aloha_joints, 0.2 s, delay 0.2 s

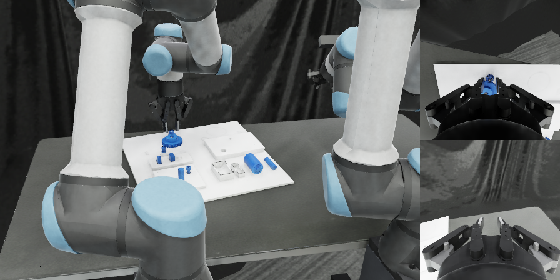R joints -199 -86 143 -197 -86 -4, 520 -266 190, 75 -18 -64, -22 -97 1, 34. L joints -199 -59 98 -129 -90 -28, 634 166 46, 0 1 -100, 14 -99 -1, 28. Camera -603 313 661, 86 -19 -47, -21 -98 0
[-3.481, -1.024, 1.702, -2.243, -1.569, -0.485, 0.33, -3.466, -1.502, 2.493, -3.442, -1.495, -0.071, 0.40]

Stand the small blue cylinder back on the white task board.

[-3.481, -1.046, 1.691, -2.214, -1.569, -0.485, 0.33, -3.466, -1.502, 2.493, -3.442, -1.495, -0.071, 0.40]
